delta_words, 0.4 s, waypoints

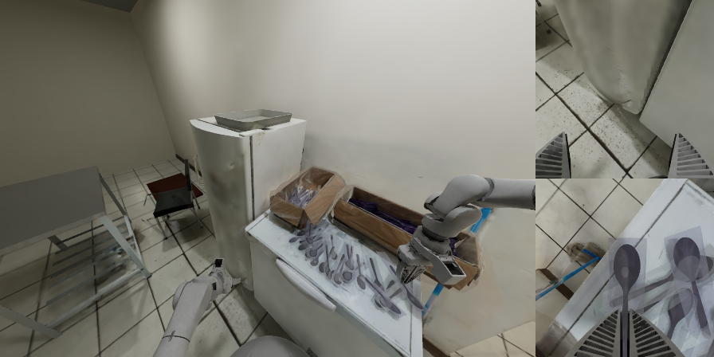R 513 612 285, 4 100 -5, -100 4 3, 7. L -200 840 387, 0 87 50, 100 0 0, 119. Base. Camera 663, 1 52 86, 100 -1 0

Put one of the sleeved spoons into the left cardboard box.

R left 41 up 44 away 9 tipnear 8 cw 6 tipright 16 close 4 B500500501
